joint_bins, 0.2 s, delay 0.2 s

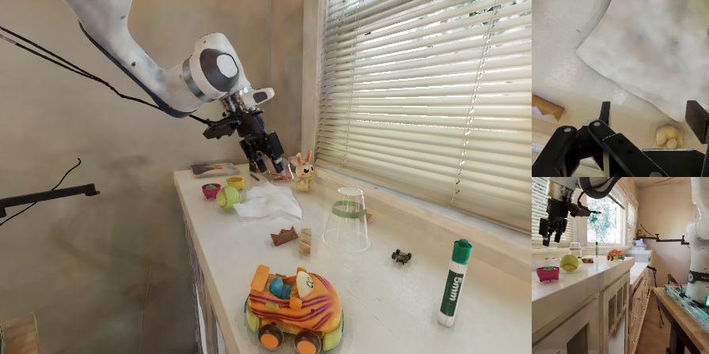R joints -2 8 8 -116 -28 141 31, 660 20 106, 34 -24 -91, 13 97 -21, 72. Camera 185 -462 281, 66 70 -28, 73 -69 -1

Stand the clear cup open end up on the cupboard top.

127 125 124 124 115 131 150 208
